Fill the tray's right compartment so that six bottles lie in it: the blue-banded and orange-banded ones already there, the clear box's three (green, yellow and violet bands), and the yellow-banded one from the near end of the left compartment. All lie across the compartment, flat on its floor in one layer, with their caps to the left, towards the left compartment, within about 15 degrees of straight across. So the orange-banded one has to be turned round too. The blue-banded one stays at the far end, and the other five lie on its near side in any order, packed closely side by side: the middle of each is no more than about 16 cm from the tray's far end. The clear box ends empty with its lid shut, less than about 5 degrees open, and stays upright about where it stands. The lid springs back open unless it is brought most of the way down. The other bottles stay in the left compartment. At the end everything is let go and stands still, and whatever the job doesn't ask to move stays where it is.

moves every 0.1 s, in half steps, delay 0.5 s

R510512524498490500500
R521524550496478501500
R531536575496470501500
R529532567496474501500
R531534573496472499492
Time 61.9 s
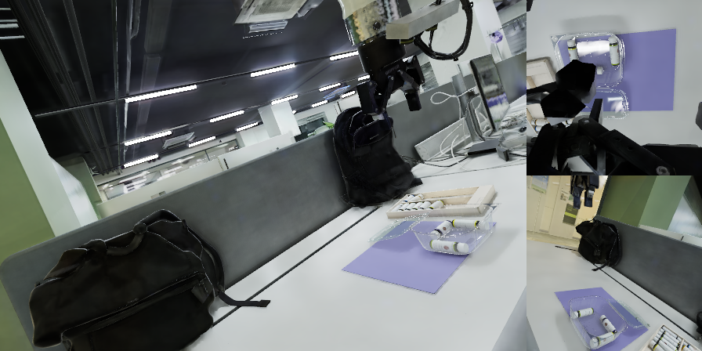C503 R574510383507597523407515466083e646418279

R530534579498470499492
R535536588498466499494
R529528573500474498500
R530528577497472497500
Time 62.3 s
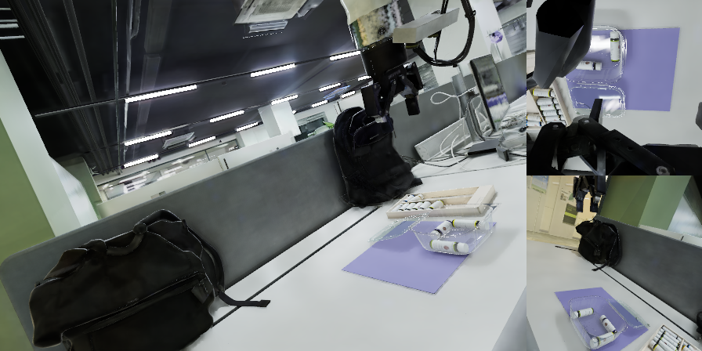C503 R577514389503598522411513457083e645416284

R529528583497468497500
R533530597497464497500
R529524581500472498500
R530526585499472496492
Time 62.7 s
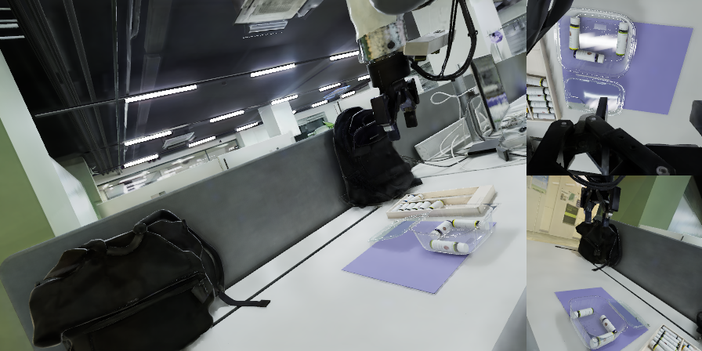C503 R581519398500598520418511444074e643413292

R528528588499470496492
R533532597497464497494
R524524580497472497500
R523528583498472499500
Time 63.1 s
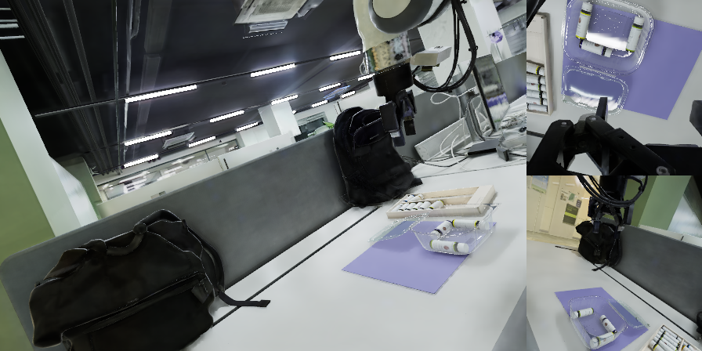C503 R585524407497598518427510433074e640410301

R520530586496470499500
R522534594496466501500
R516526579498474500500
R517530582498472499492
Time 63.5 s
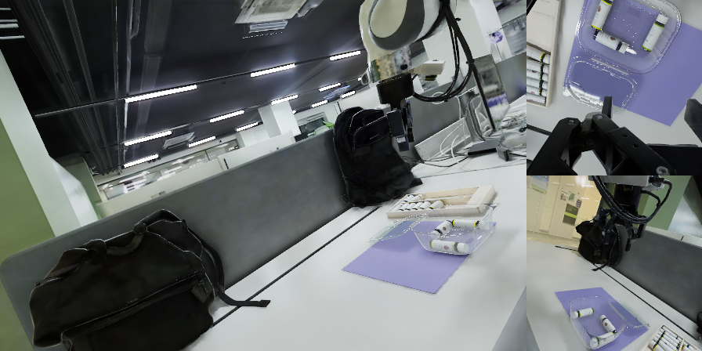C503 R591529417496599516437510423066e637409311

R518532586498468499492
R522534595498464499494
R518526580498472499500
R521530583498472499495
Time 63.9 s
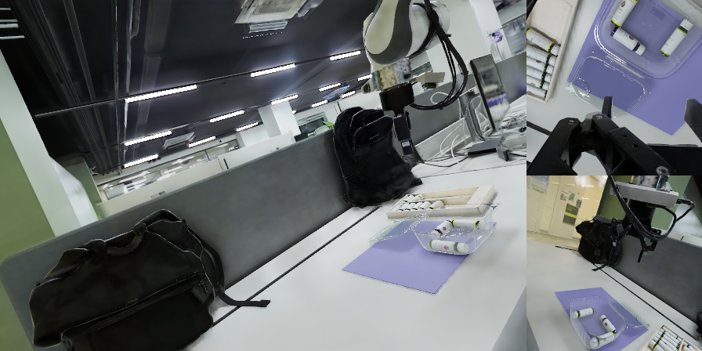C503 R594533425495599513447509415066e633409320

R524532587498470499495
R530534595498466499500
R526526578498474499500
R528528579495472497500
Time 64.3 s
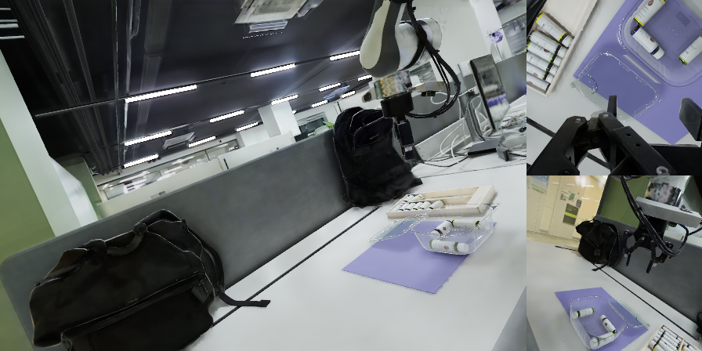C503 R598538436494599510462507408058e628411332

R529530581493470498500
R531532591493466498500
R525524576496474499500
R524528580496472499492
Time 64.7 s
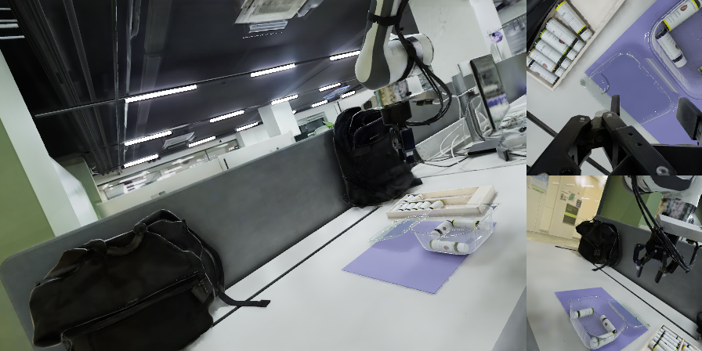C503 R601542445494599510474508404053e624414341

R523532583496470499492
R525534591494464501495
R519526576494474501500
R522530579496472501496
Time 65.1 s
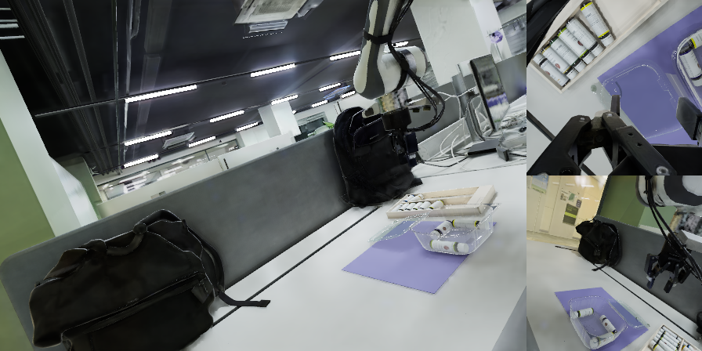C503 R607547456495600507490506401053e620419352

R522532585496470501500
R525534593496466501500
R519526576496474501500
R523528581496472501500
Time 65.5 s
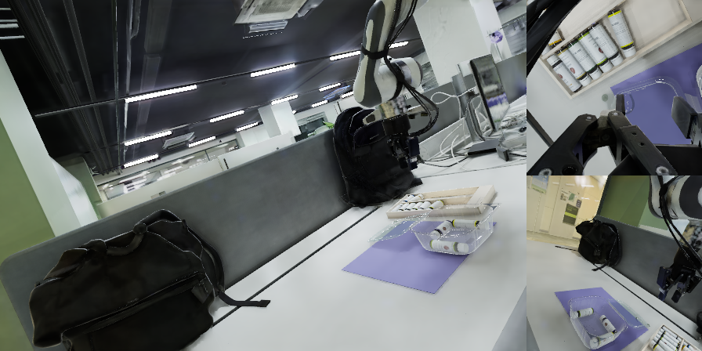C503 R611552465497600504504505400046e619425361

R525530584496468499500
R530532594498464499500
R526524578498472499500
R528534578498472499493
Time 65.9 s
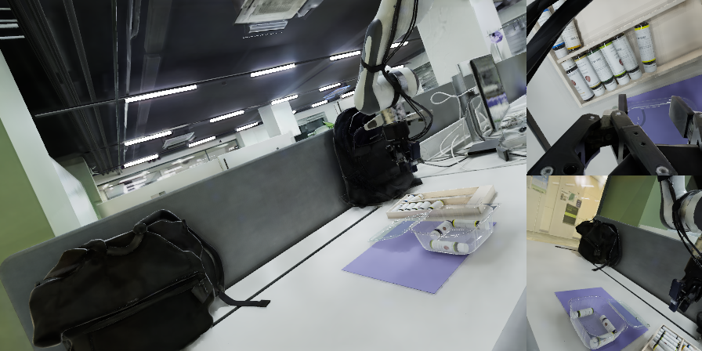C503 R615557475498600503518503402041e619432369

R528542579498470499493
R530548585497468497494
R524540570498476499500
R517548558498482499500
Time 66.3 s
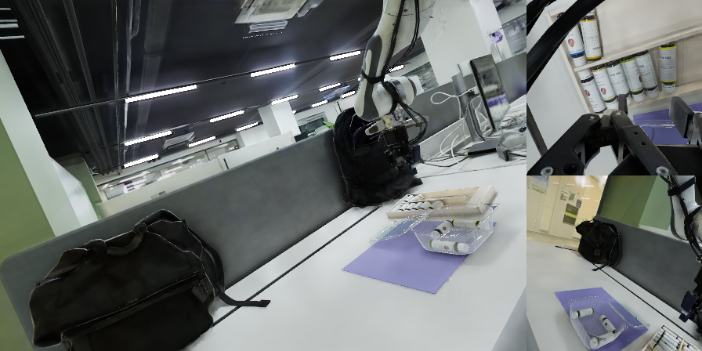C503 R618562484498600502532502405041e620441377

R511550543500488500500
R506548533500490500500
R507542529500492500500
R507532529500492502500
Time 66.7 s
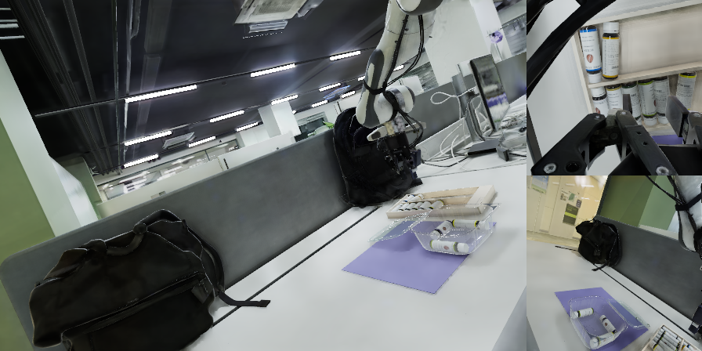C503 R622568493500600500544500410034e622450384

R507524527502494501500
R507518527502494501500
R506514525502494501500
R506514523502494501500
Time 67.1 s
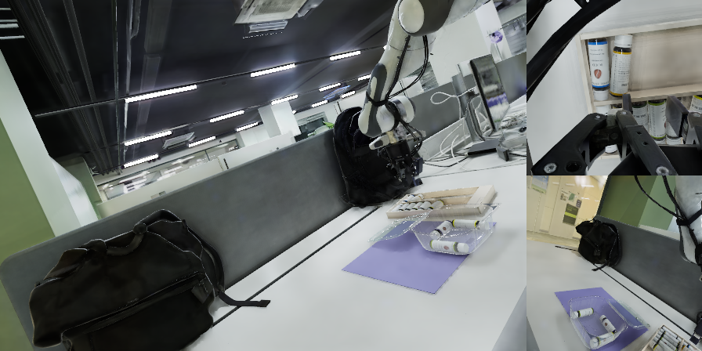C503 R623576495501600499547499412034e623458388

R505514521
R505516519
R505510519
R505504521
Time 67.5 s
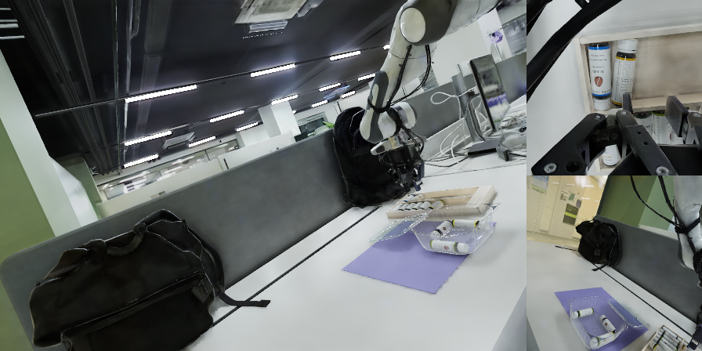C503 R623581496501600499548498412034e623462390

R505498521
R505496521
R505496519
R505496519
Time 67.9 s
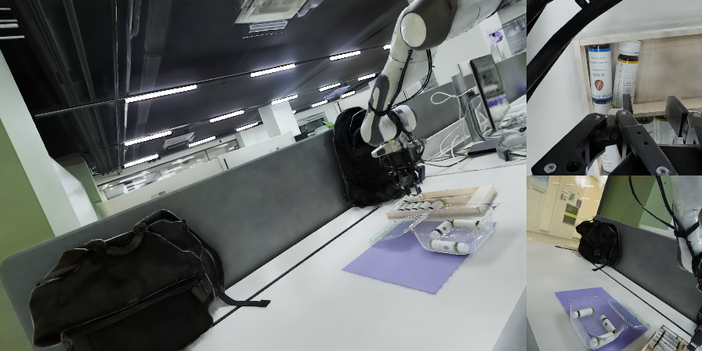C503 R623583496501600498549498413034e623464391

R506498517
R505500511
R501502506
hold
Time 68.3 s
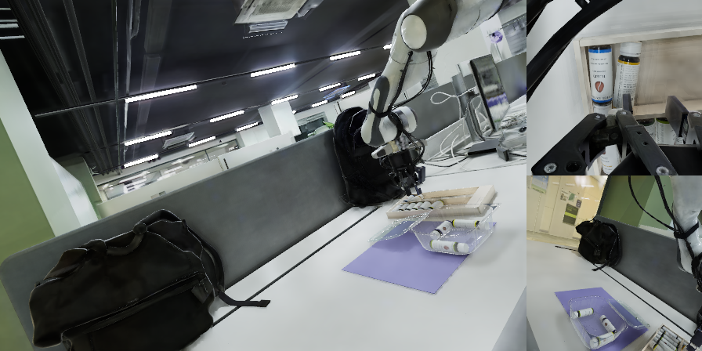C503 R623583497501600498549498413034e623464391

R496500501
hold
hold
hold
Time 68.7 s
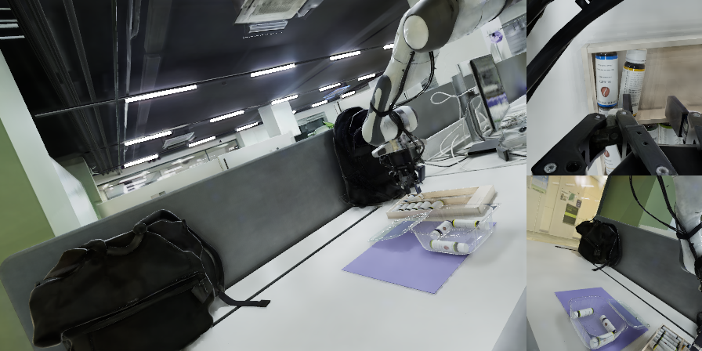C503 R624583499500600500550500413034e625465391

hold
hold
hold
hold
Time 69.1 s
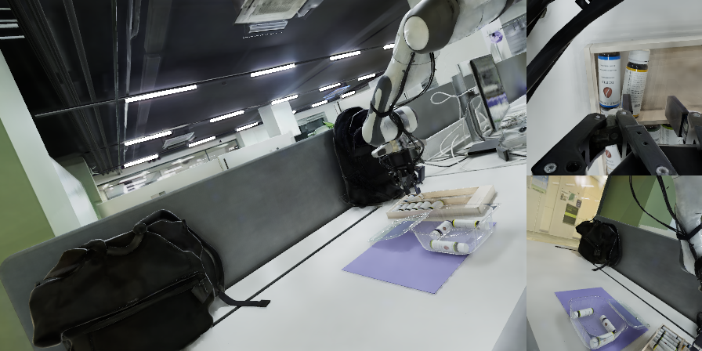C503 R623583499500600500550500414034e625466392

hold
R511506510
R520514522500498500500
R519526520
R516538515
R510532508
R505526505
R503518505498496500500
R503516505
R503516503
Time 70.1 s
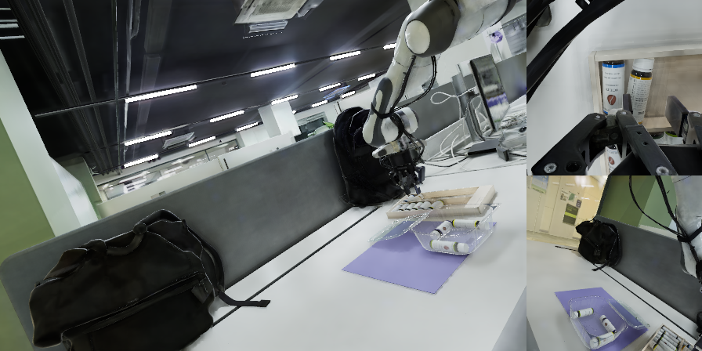C503 R625585501500600501551500414034e625469392

R504518501499492502500
R507518496499488502500
R505514497500490502500
R507514496500490502500
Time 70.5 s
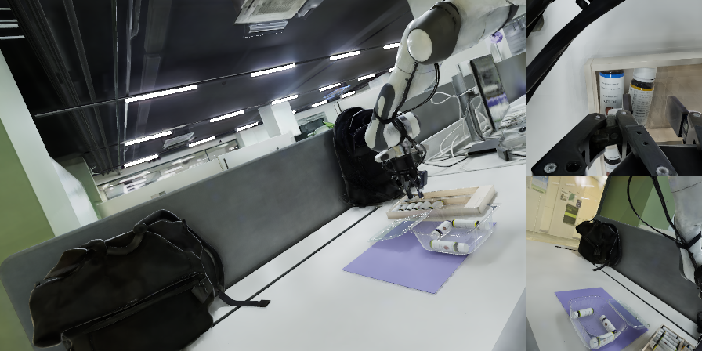C503 R626589502501600500551500414034e626472393

R507516494501488504500
R505514495501490504500
R503510495501494504500
R503506495
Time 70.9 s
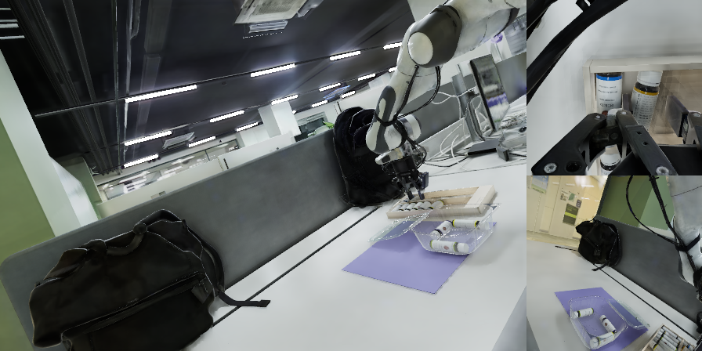C503 R626591501501600500555499416034e626473394

R501504496
R499502496
R499502496500498502466
R501502496500498502466
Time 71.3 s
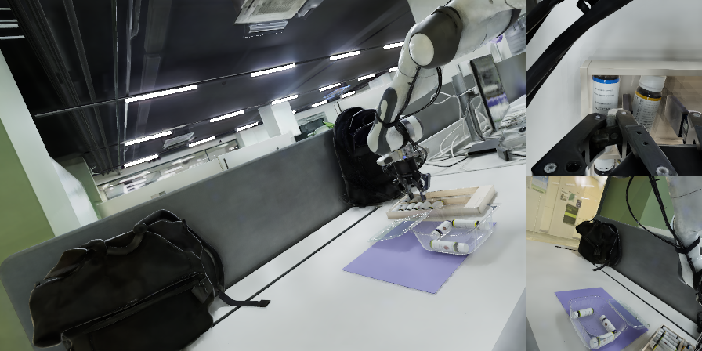C503 R627593501501600500558499419034e627474394

R500502494499500502470
R500500494498500500477
R500500494498500500477
R500500494498500500477
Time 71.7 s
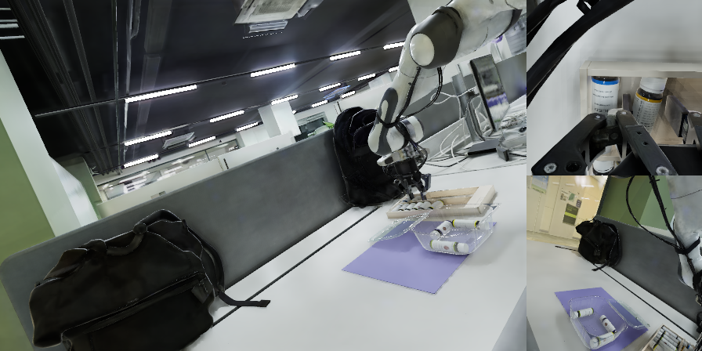C503 R627593501501600500559500419031e627474394

R500500494
R500500494
R500500494
R500500494
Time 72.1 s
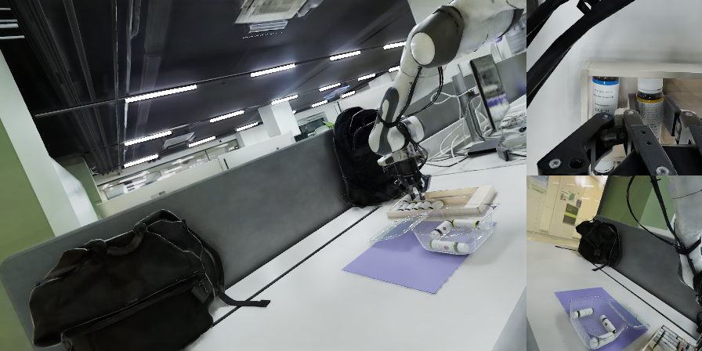C503 R627593501500600500559500419023e628474394

R500500494
R500500494
R501500496
R501500496
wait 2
R497498497
R495496495
R495480495
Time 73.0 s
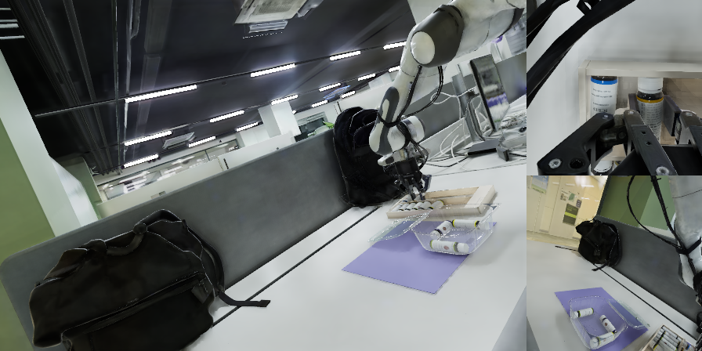C503 R627593501500600500559500419023e628474394

R493464496
R493448496
R492434500
R487406497502516500490
R484384494502532500490
R486404493502576500490
R488430495501612498490
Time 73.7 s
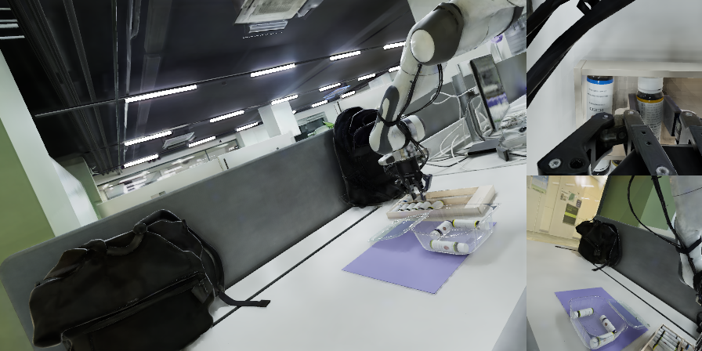C503 R627592500500600499559499419023e628471393

R491462498500638498490
R492482502501650498490
R494490508501654498490
R493488512503656497490
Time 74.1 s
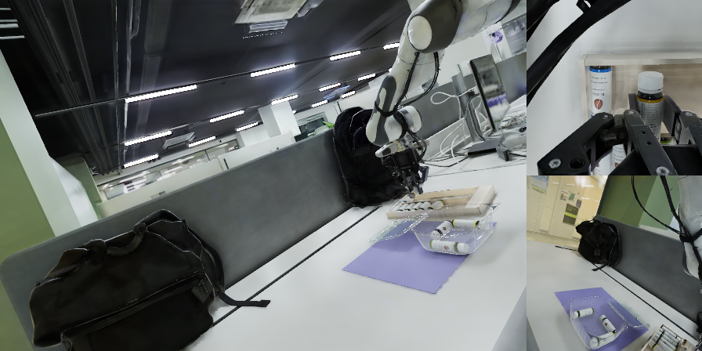C503 R626581499499600499548500413023e627465391

R492484517503656497490
R493484520503656497490
R491484521503656495490
R491486523503658495490
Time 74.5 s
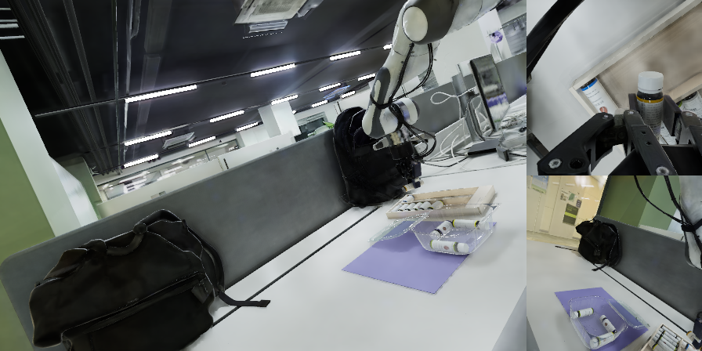C503 R626578497499600498490498401023e624461390

R489488523503656495490
R488490526505656495490
R488492526503656495490
R487490524503656495490
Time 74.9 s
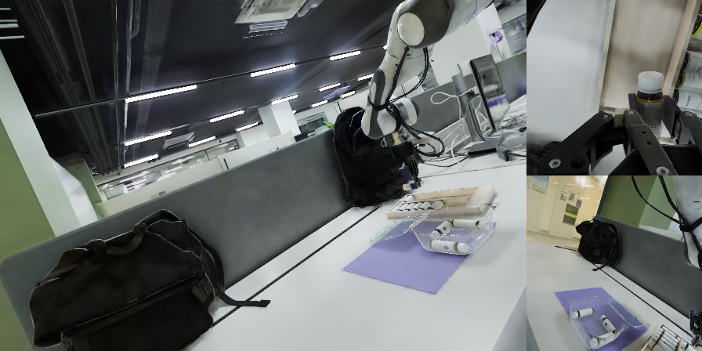C503 R626577496499600498422497437023e620461389

R487496524498620499490
R484500525491584504490
R482504527488556509490
R484506533487544514490
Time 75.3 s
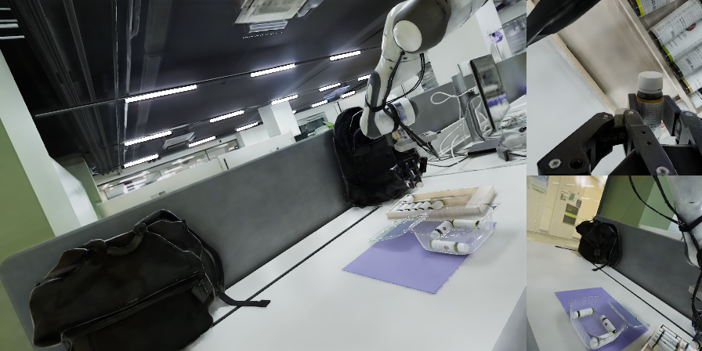C503 R627577495498600497402499521023e616461388

R485508537487540516490
R483510539488538519490
R479512540493526514490
R479514540498516509490
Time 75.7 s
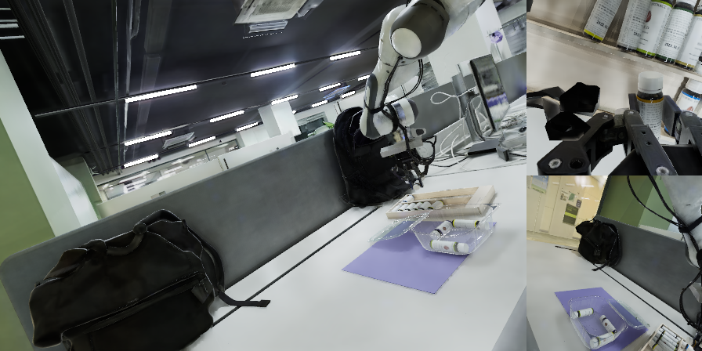C503 R626578493495600493425501566023e616464389

R477514539501508504490
R472508538502506501490
R472500536
R474494535
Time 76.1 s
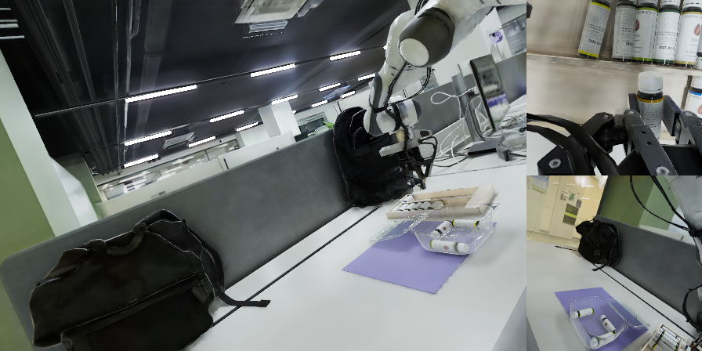C503 R627580493485598486438502578023e620468392

R477490533
R479490532
R479490532
R481490532
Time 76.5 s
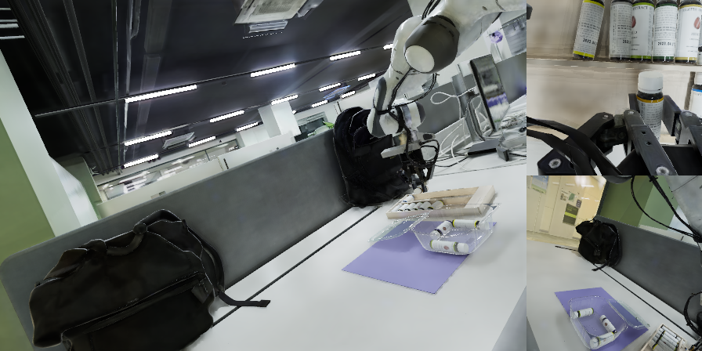C503 R627583493484598485439502579023e622472393

R486486533
R489482530506498499490
R494480524506498499490
R496484516
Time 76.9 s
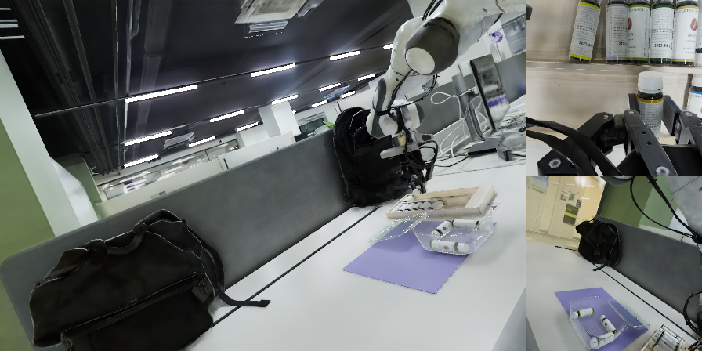C503 R626584494483597485441502580023e622473393

R500490506
hold
R501502496
R501502496
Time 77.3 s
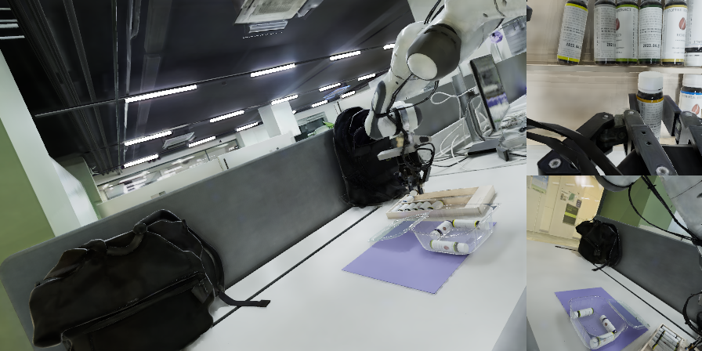C503 R624583497483598486441501581023e622476394

R499502496
R499500496
hold
hold
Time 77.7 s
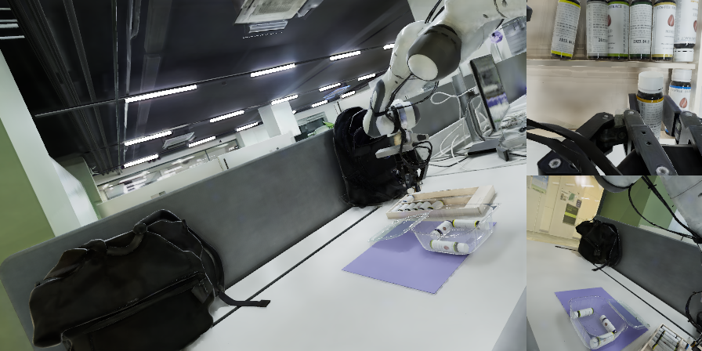C503 R624582498483598487441500581023e622476394

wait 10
R494502501
R488506503
R490514502
R493522504
R495530505
R498536507
R501534510
R503530514
R507524519
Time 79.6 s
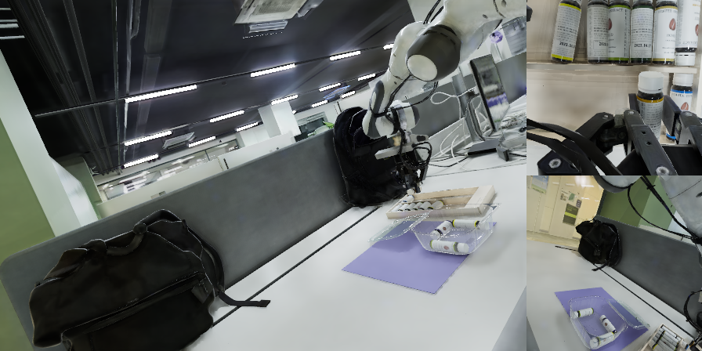C503 R623583497483598487440501580023e622476394

R508520523
R506524523507498496490
R506530523512498491490
R503534520513498486490
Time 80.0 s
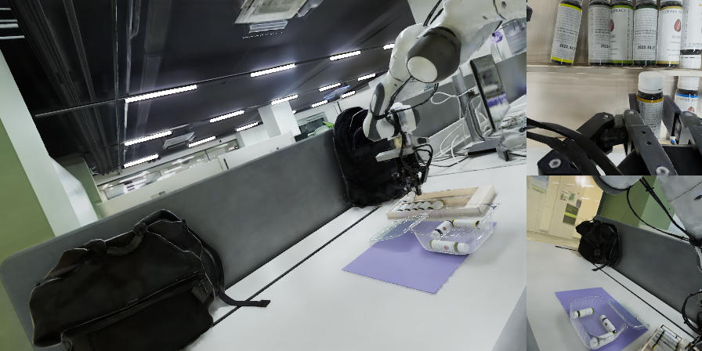C503 R623585496484598486441502580023e621477394

R501532510509498487490
R501530504510498483490
R505526503513498478490
R506524500516500475490
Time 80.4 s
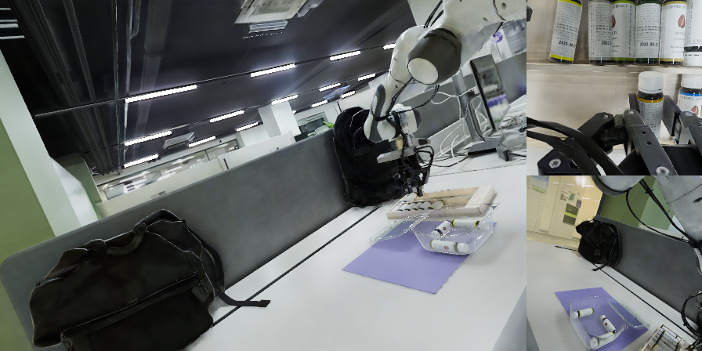C503 R624587498485598488441501581023e621478394

R505518497513500478490
R505508495506500484490
R506500492502500491490
R509500496
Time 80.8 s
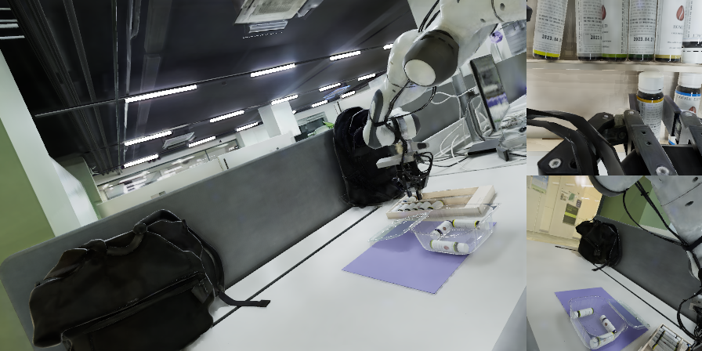C503 R623590499489599493440499580023e618478393

R509500496
R508498498
hold
hold
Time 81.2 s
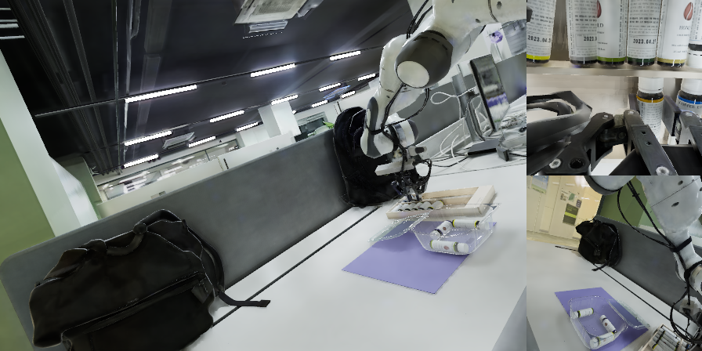C503 R623593499498600500440499580023e612476392

R497500503
R497502503
hold
hold
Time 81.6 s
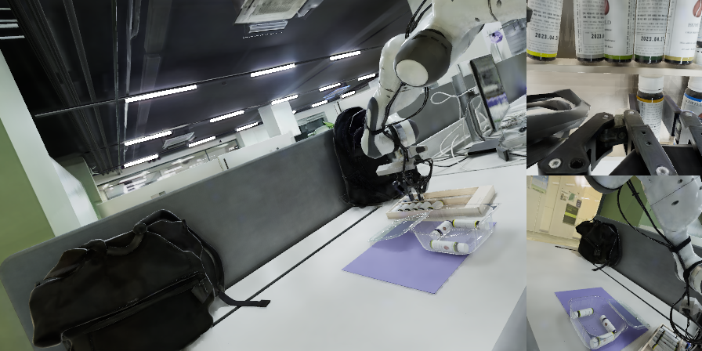C503 R624593498500600499440501580023e612476391

hold
hold
hold
hold
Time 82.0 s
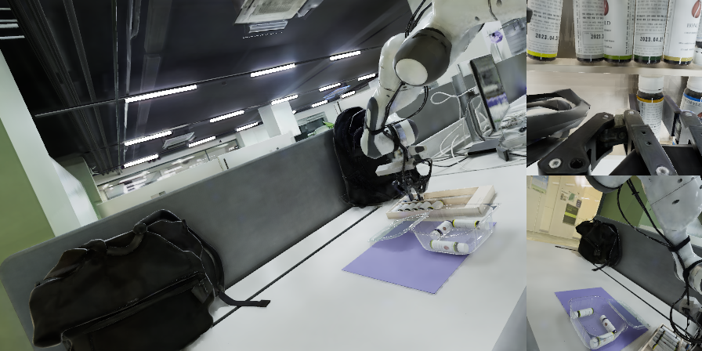C503 R624593499500600499440501580023e612475391

R499500502500500500514
R499502502500500500511
R499500502500500500511
hold
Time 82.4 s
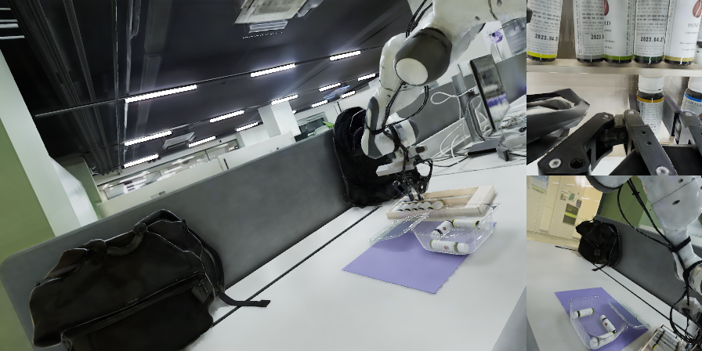C503 R624593499500600499440500580023e612475392

R499498502
R500498502
R500482500
R500466500
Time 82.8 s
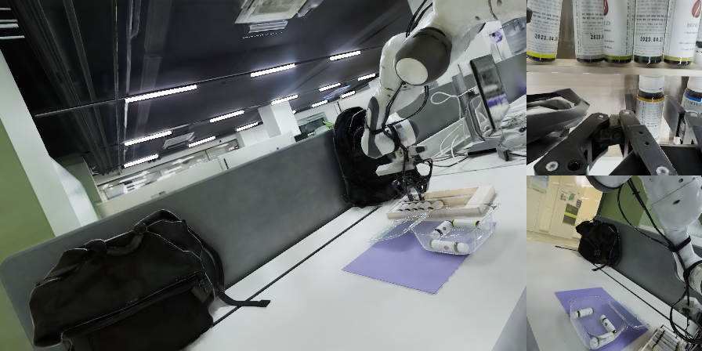C503 R624593499499600499440500580034e612475392

R500438500
R501416496
R501408463496504499500
R501408430496506499500
R496434396494508500500
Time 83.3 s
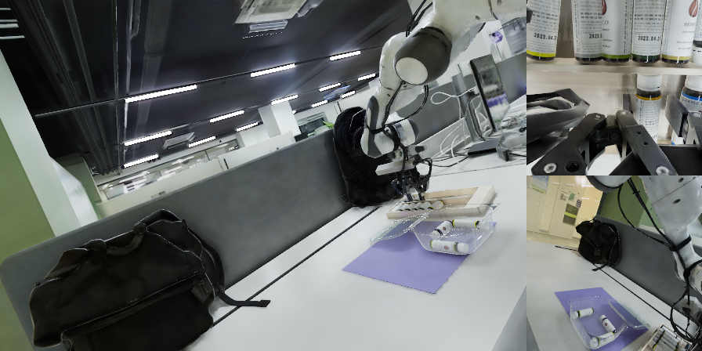C503 R624592499499600500440500580034e612474391

R493460374494510500500
R492480378495508497500
R495496375497510497500
R500502378499510496500
